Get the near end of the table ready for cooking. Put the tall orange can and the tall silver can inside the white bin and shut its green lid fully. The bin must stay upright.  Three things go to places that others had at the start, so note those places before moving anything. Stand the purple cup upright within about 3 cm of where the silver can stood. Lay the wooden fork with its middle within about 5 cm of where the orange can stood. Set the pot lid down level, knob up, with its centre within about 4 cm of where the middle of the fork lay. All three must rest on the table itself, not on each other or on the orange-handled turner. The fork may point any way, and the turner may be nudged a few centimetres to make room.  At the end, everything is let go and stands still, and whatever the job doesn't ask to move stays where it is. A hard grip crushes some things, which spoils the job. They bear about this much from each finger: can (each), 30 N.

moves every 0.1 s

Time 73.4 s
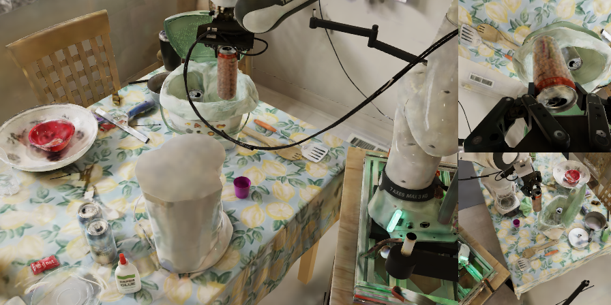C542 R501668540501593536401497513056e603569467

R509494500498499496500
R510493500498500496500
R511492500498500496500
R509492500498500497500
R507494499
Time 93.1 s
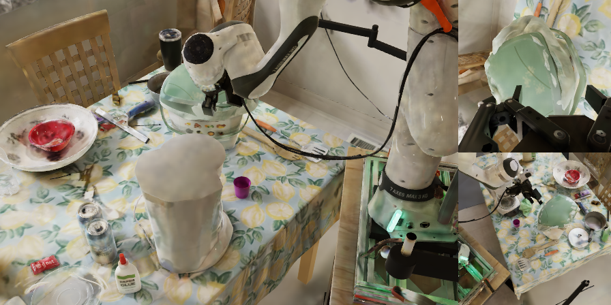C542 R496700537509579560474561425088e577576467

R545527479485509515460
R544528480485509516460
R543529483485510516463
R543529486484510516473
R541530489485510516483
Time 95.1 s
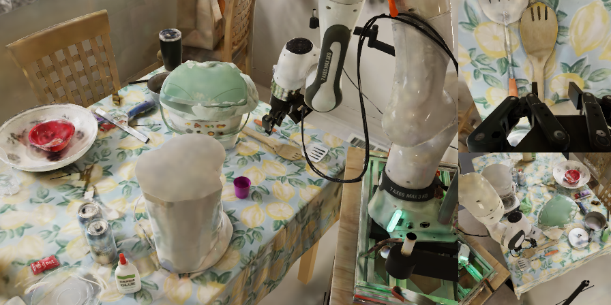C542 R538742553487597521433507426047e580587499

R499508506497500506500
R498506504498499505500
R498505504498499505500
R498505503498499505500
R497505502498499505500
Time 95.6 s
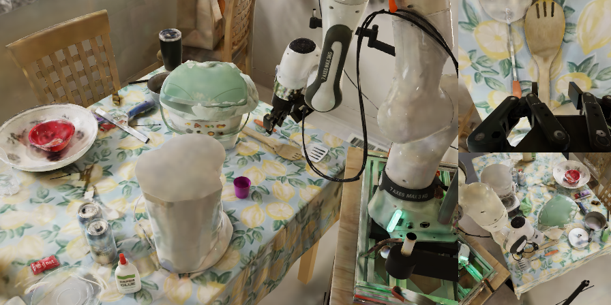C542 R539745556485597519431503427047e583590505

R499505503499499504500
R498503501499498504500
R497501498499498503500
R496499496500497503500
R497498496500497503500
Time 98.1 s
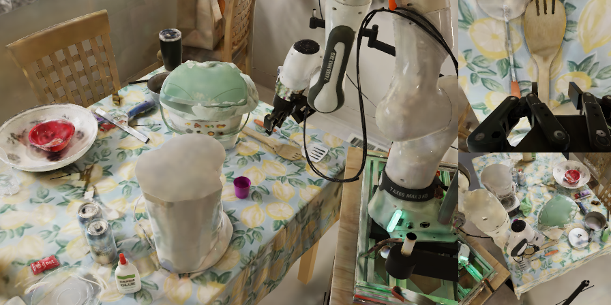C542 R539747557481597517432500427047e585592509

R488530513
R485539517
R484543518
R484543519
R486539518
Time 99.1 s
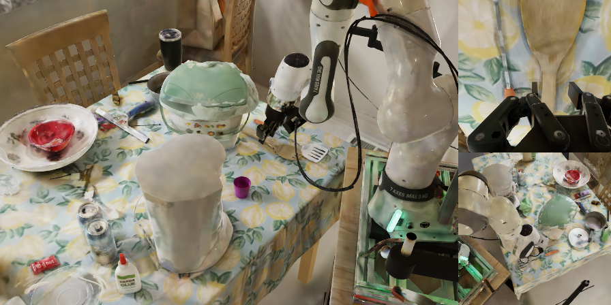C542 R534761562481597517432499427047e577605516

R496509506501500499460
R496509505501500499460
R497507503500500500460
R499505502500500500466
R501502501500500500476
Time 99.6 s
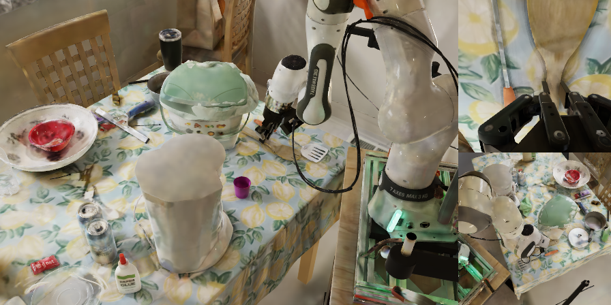C542 R532763564481597518432500427020e575607517

R502501500500500500480
R502501500500500500480
R502501500500500500480
R502501499
R502501499
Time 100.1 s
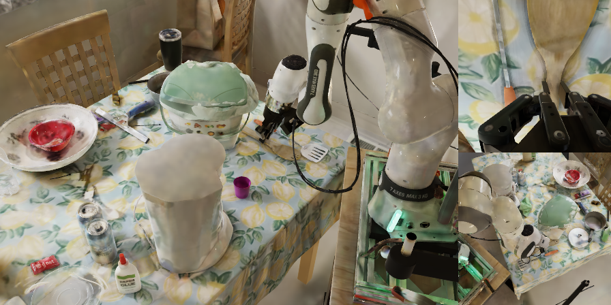C542 R532763564481596518432500427020e575607517

R502501499
R502501499
R505492497500501499490
R509483496500502499490
R512477495500503499490
R515471493500504499490
R512472493500503500490
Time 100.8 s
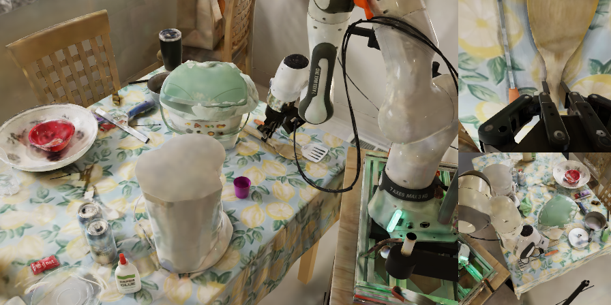C542 R534762564481597518431500428020e575606516

R509475493
R507480493
R506483494
R505485494
R504485495
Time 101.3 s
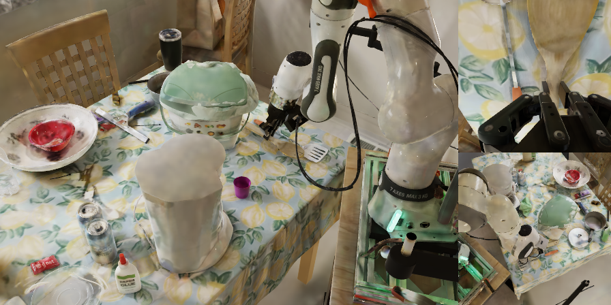C542 R536759563481596518429500429020e577603515

R503486496
R502489497
R501494498
R501499499
hold
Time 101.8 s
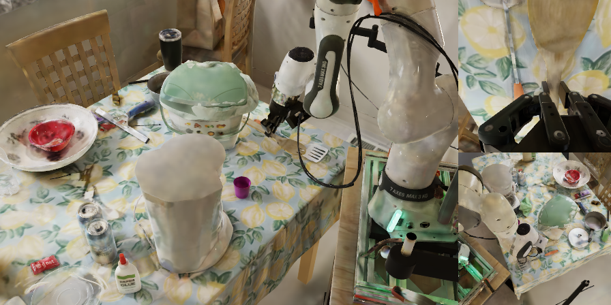C542 R537755562481596519429500429020e579600513

R499503500
R499503501
R499503501
R499502502
R499502502
R499502502
R499502502
R499502502
R499502490500507500490
R500502478500515500490
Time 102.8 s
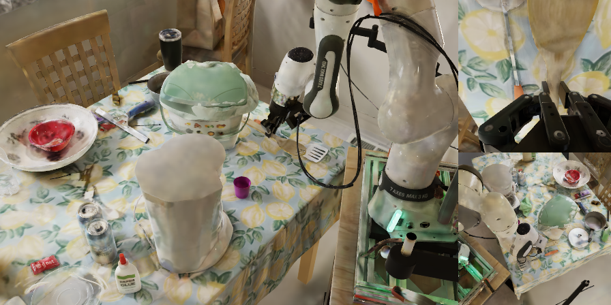C542 R537755562482597519428500430020e579599513

R499502464500521500490
R497501454500524501490
R497499451501525501490
R501497454501526502490
R504495457502526502490
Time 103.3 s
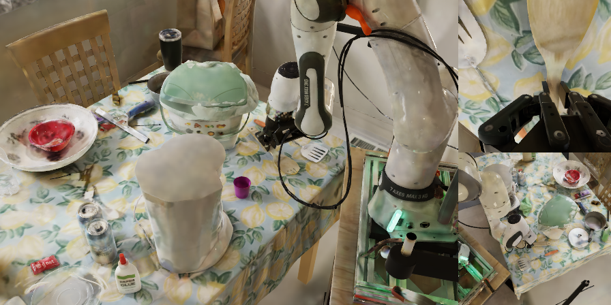C542 R536757545491597522410501457020e560598496

R507494459502526502490
R507493460502527502490
R506492460503527502490
R506491460503527502490
R506490460503527502490e494488454
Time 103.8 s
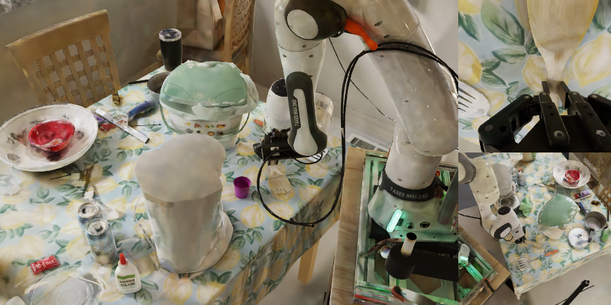C542 R537758529499597524401501490020e551598479

R507490460502527501490
R508490459501527501490
R507490457501526501490
R506489457500527501490
R507492459500525501490
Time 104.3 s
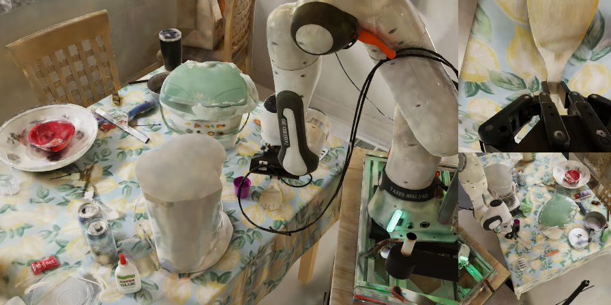C542 R538758515506597525402501520020e548596465

R508493464500522501490
R508494473501517501490
R511498483501511501490
R512501490501507501490
R513503495500504501490
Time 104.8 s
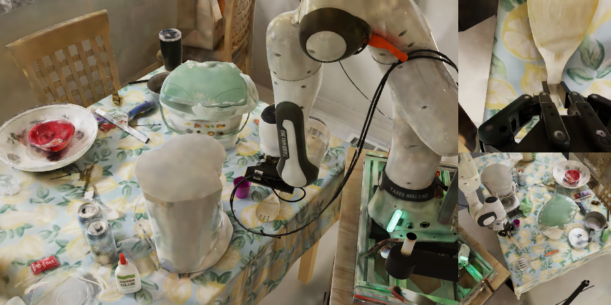C542 R540759503511597523408502539020e548595457

R511504499
R509504502
R508504504502501502490
R508505504503501502490
R508506504503500502490
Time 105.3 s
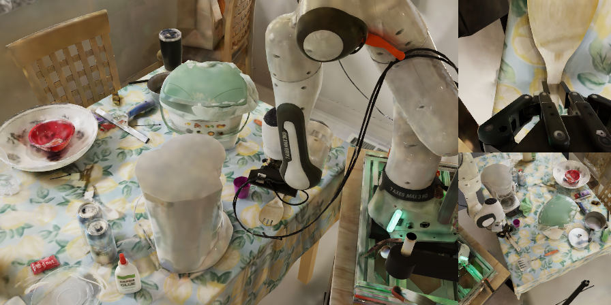C542 R543762501513597521409503540020e548597459

R507504504503500502490
R505502506503500502490
R504500506503501502490
R504500506503501502490
R504499506503501502490
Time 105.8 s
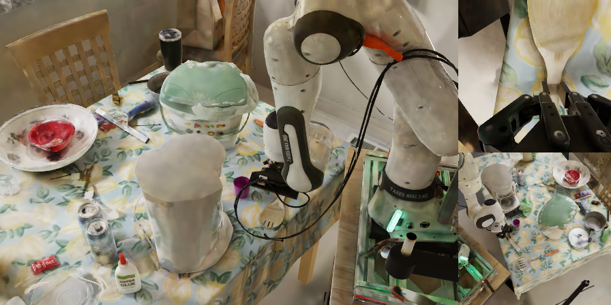C542 R543763501512597522409502540020e546598459

R504499506502500502490
R503499506
R501499504
R500499503
R499499502
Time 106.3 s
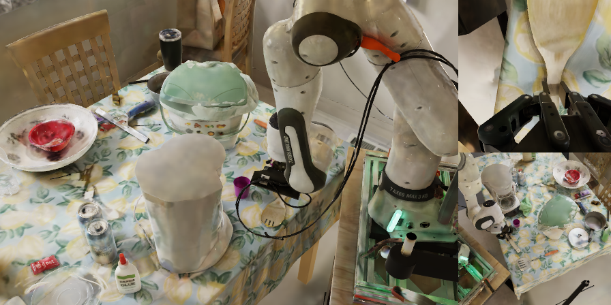C542 R544763502511597523409500542020e546599459

hold
hold
hold
hold
hold
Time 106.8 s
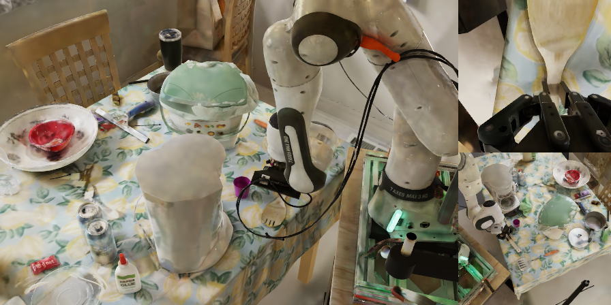C542 R544763503511597523409500540020e546599459

hold
hold
R499499499500500500516
R499499499500500500516
R499499499500500500516
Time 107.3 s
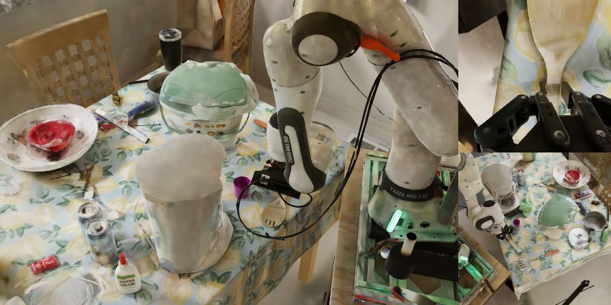C542 R544763503511597523408500540032e546599459

R499499499500500500508
hold
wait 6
R500487503
R500474506500498500500
R503472518500491499500
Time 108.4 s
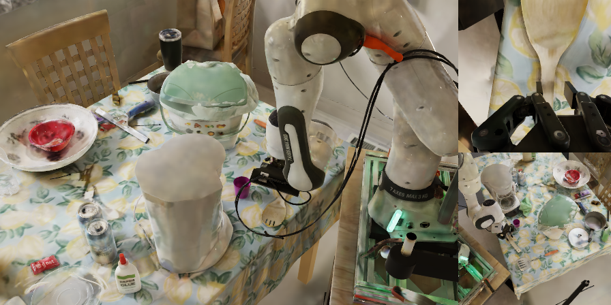C542 R543760505509596525408499538036e547597459

R508474526499484498500
R513482534498480498500
R515488541497478498500
R514492546497477499500
R513494549498476499500
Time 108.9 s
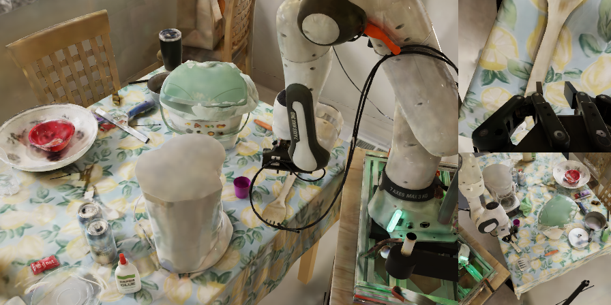C542 R545754518505597525401501513036e553592468

R510495549499476500519
R507496549499476500519
R505496549499475500516
R504497550499475500507
R503496551499475500500
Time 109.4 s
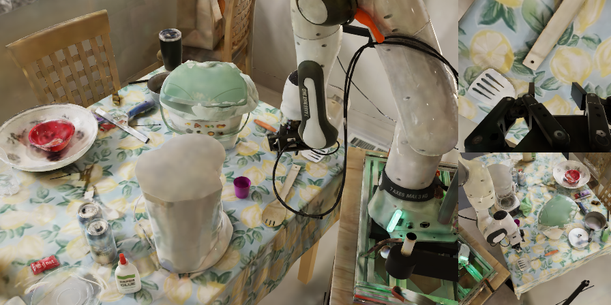C542 R548752535497597524402502482055e559592485

R501496551499475500500
R498496549499475500500
R497497548499474499500
R496497548499475498500
R495497548499475497500
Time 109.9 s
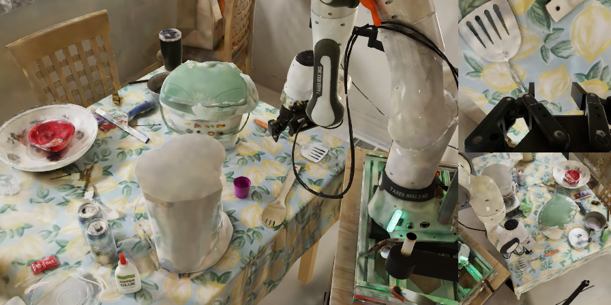C542 R546750553488597522413500452055e573592500

R493497549499476497500
R492496549499476498500
R490497548499476498500
R488498546499476498500e554517535
R483502544499476499500e544523533
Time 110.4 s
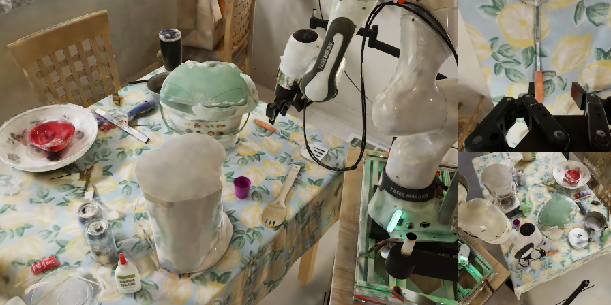C542 R542744571485597518432503427055e594593513

R478506541498477499500
R474509539497478500500
R472510540496478500500
R472509542496479501500
R473509543496479501500
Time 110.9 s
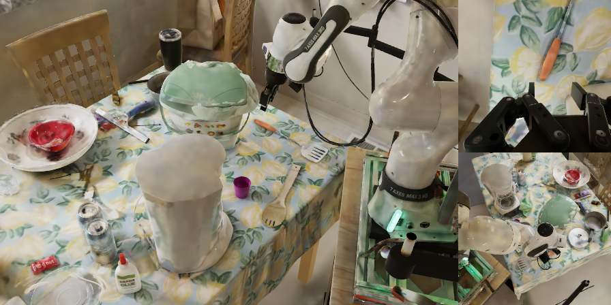C542 R534741585483598513457504410055e604600521

R473509544497479501500
R473509544497479501500
R471509543496479502500
R469509542496478502500
R467509541496478502500
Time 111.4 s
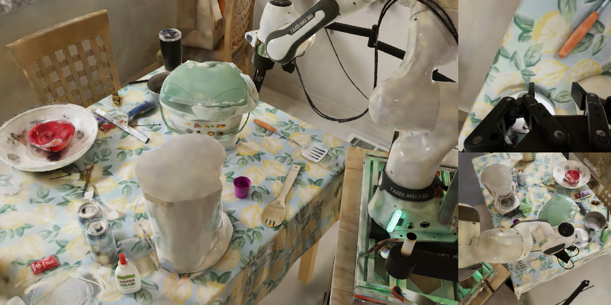C542 R523738600481598506486503401055e606611528

R465509539496478501500
R463510536497481501500
R459511533497485501500
R457512528497492500500
R457513525497497500500
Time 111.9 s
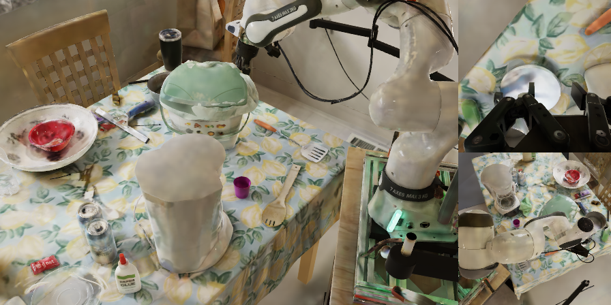C542 R509735610479598500509502400055e600624533

R469515519
R474515516
R479515514
R482515513
R486515511
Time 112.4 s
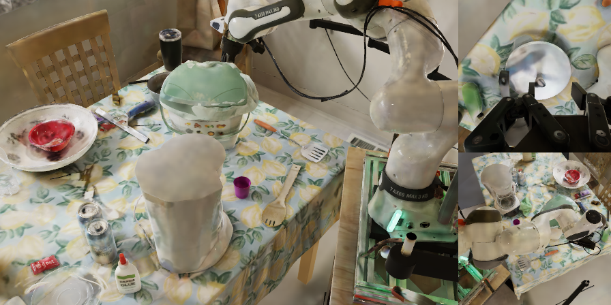C542 R497735613479598499510502401055e590631533

R488516509
R491516507
R494516507
R496516506
R497516506
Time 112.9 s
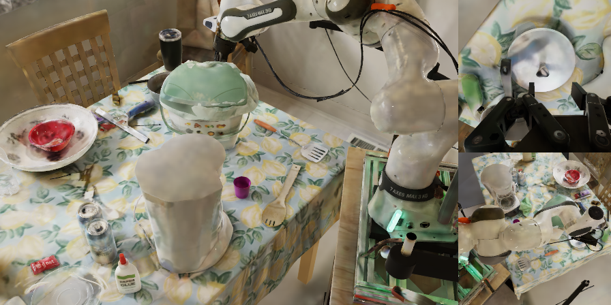C542 R491734614478598499510501401055e585635533

R497516506
R497516505
R500517505
R503517505
R506517505498502498500
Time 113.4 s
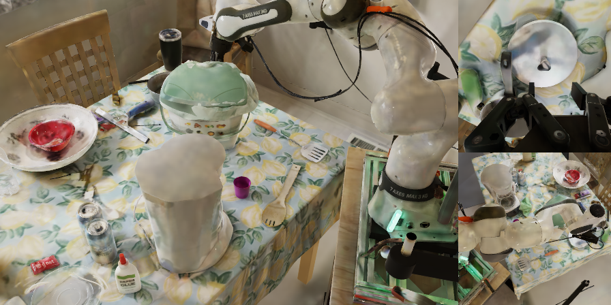C542 R488734614478598499510501401055e583637532

R508517505498502498500
R508517505498502498500
R508517504
R506515503e495507499
R504511503e495504499
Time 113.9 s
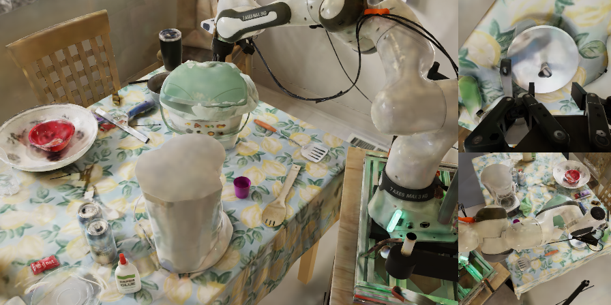C542 R490738615479598497509499400055e582640533

R501505502
hold
R500497501
R501498500
R503499500
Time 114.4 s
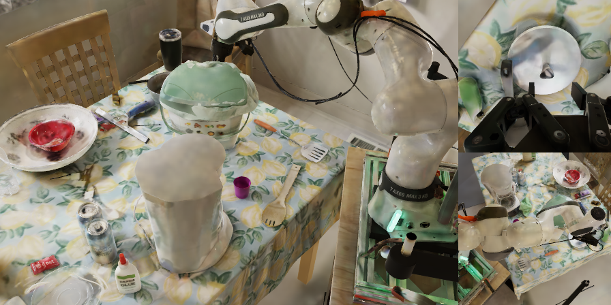C542 R490738616479598498509499400055e580641532

R503499499
R502499499
R501498499
R501498499
R501498499
R501498499
R499509499
R497520498
R495531499
R492540500
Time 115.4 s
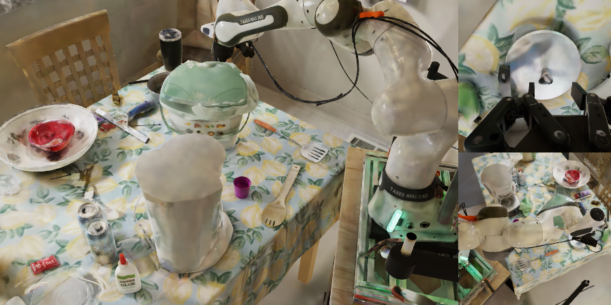C542 R491742615482598497509499400055e579642532

R489542503
R488541507502501503500
R488535509502501503500
R490530510502501503500
R492521510502501503500
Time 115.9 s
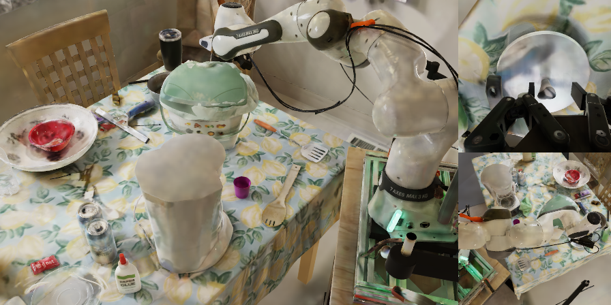C542 R489752614482598496510498401055e576650531

R493515510502501502500
R494510508
R495508507
R496508505501501502460
R497508505500501501460
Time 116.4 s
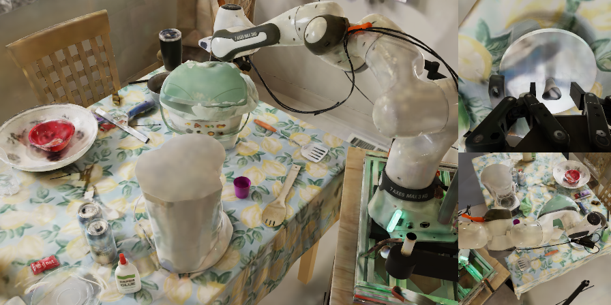C542 R488754616481598498510500400047e574654530

R498508504500501501460
R498506503500501501460
R498503500500501501468
R499501499499500500474
R500501498499500500474
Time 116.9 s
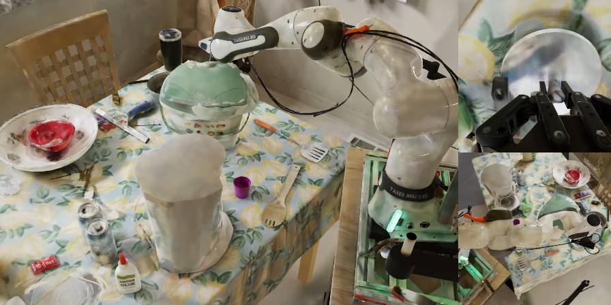C542 R487756617480598499509501400026e573657529

R500501498499500500474
R501501497
R501501497
R501501497
R501501497
R505498495
R509495494
R519493489
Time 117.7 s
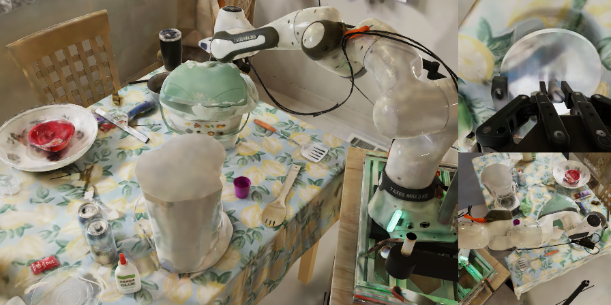C542 R487756617479598498509500400026e574656530

R529492485
R529491486
R533490486
R532488487
R530487487502502498490e528453506
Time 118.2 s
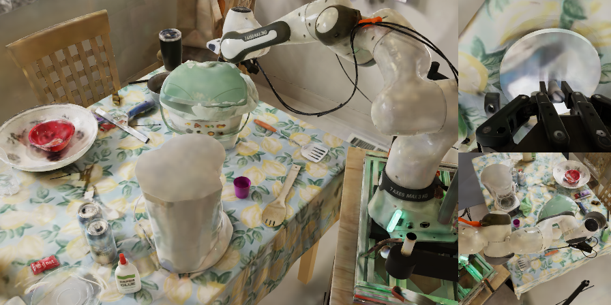C542 R494756614478597496511498401026e582649533

R526486489502502498490e523456504
R524486491502503498490
R522485493502504498490
R521485495502504499490
R521485496502504499490
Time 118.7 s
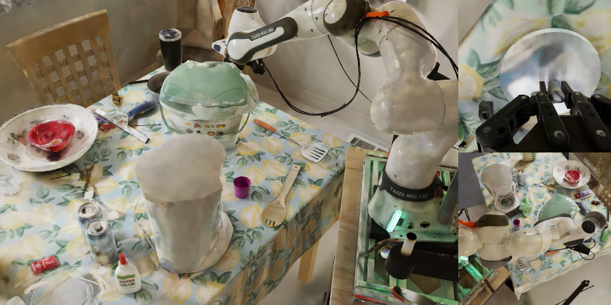C542 R499755611479598496511498401026e587643535

R521485497502504499490
R521486497502504499490
R517486498502504499490
R514487498502504499490
R511488498502504499490
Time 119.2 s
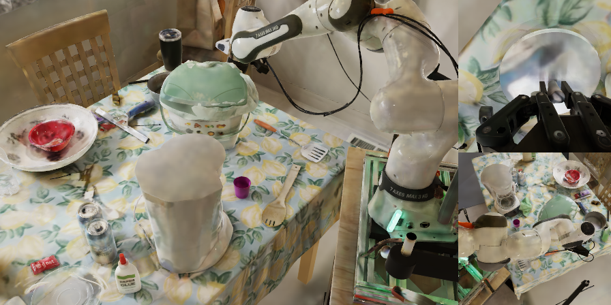C542 R502754611479598495511498401026e590640535

R510489499503504499490
R509489500503504499490
R510489500503504499490
R509490498502503499490
R506492494
